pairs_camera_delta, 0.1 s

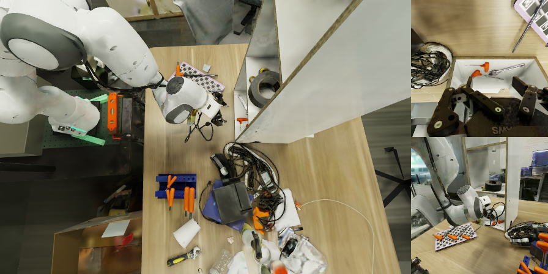R 96 -115 858, 58 18 80, 2 -98 21, 80. Camera 947, 0 -21 -98

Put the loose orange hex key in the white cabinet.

position x=+4 y=-2 z=+0 rotation rx=+0.2 ry=+0.2 rz=-0.5
